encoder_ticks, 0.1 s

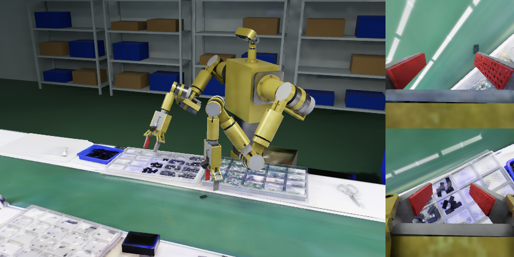R joints -47 109 -152 80 10 -93 -137, 572 -5 133, 46 21 -87, 43 -91 1, 69. L joints -121 -83 108 -117 -26 143 -33, 408 429 113, 0 -1 -100, -1 -100 1, 83. Camera 958 1672 870, -33 -88 -34, -94 35 0
1515,3290,316,2953,2164,995,489,69,670,1101,3276,716,1753,3672,1670,83

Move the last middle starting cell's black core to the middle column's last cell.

done
